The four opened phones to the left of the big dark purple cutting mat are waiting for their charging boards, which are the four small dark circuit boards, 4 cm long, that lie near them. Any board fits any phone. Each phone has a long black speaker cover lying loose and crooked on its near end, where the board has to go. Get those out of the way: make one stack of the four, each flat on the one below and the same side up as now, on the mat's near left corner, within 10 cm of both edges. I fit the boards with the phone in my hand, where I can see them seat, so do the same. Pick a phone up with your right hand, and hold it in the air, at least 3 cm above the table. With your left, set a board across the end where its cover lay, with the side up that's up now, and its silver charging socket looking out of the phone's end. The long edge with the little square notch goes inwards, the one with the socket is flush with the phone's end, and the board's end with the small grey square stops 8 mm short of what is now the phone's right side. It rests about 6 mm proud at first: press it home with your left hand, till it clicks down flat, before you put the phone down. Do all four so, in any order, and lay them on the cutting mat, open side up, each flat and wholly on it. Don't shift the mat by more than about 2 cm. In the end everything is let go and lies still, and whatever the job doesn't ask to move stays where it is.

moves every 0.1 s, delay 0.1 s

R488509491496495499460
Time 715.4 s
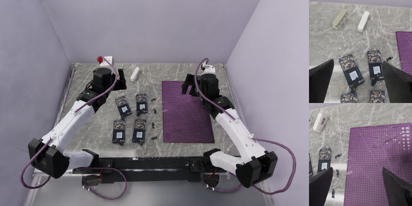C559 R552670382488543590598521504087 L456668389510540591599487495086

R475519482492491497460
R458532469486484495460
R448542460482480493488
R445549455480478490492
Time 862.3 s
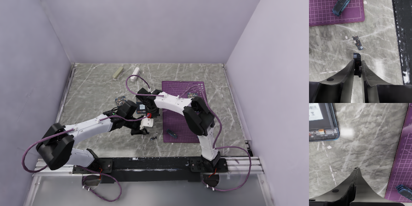C559 R503730365501596529600499500000 L497715335579561490488499401014

R500497499
R500497500
R499497500
R499497500
R499498500
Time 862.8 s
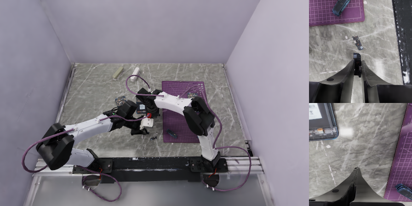C559 R503730365502596529600498500000 L497715335579561490488499401014

hold
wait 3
R499491500
R499482501
R493477511500499500540
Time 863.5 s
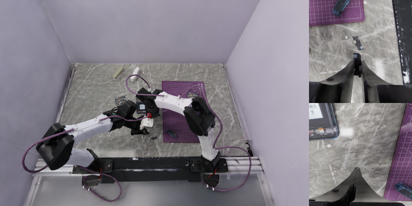C559 R504729365502596529600498500000 L497715335579561490488499401014

R484473523501498501540
R470477545502497502540
R464494557500495499540
R469516557496495496540
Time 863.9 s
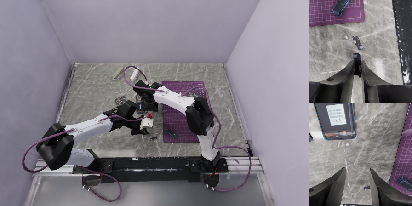C559 R496718372496594534600504501048 L497715335579561490488499401014

R478529551494495493532
R491534531493495493509
R495532517494496495500
R501530504494497496500
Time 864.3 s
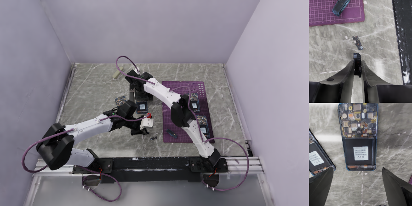C559 R486722389497594533600502504085 L497715335579561490488499401014

R500528503495498497500
R498524505497498499500
R497522506497498500500
R498518505
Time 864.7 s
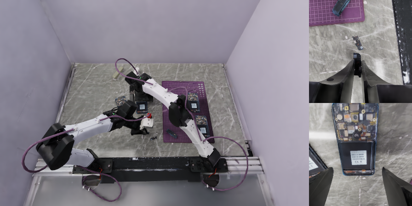C559 R487727389500595531600498505085 L497715335579561490488499401014

R498517505
R498516505
R498516505
R497516505
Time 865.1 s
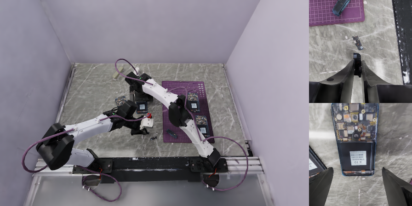C559 R487727389500595531600498506085 L497715335579561490488499401014

R497514505
R497509504
R498501503
R497495502
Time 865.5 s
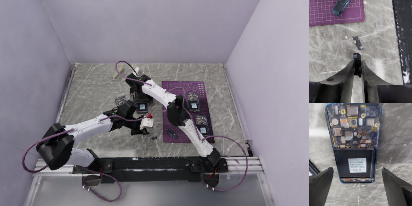C559 R487732390501596528600498507085 L497715335579561490488499401014

R498495501
R499495501
R499495500
R500496500
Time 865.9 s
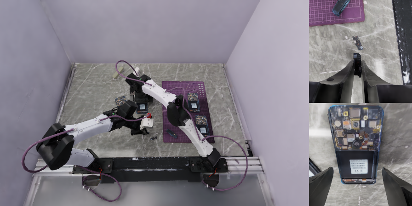C559 R486732390499596528600499507085 L497715335579561490488499401014

R500496500
R500496500
R500496500
R500496500
R500496499
R500497499
R501497499
R501498499
R501498499
R501498499
R501498499
R501498499
R501500499
R501502499
R501506499
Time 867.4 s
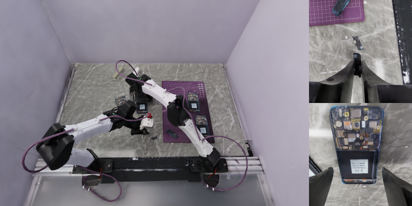C559 R486732390499596528600499507086 L497715335579561490488499401014

R501509499
R500511500
R499510501
R498508501
